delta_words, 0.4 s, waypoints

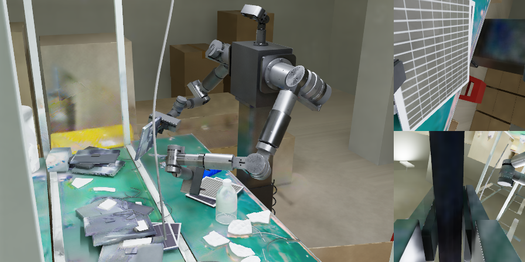R -195 695 1950, -26 -4 -97, 93 27 -26, 11. L 37 837 1672, 43 51 74, 25 -86 44, 80. Camera 944, 0 34 94, 100 0 0

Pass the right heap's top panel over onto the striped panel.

R right 67 down 6 away 19 tipaway 10 ccw 12 tipleft 21 close 11 L right 0 tipaway 0 open 1
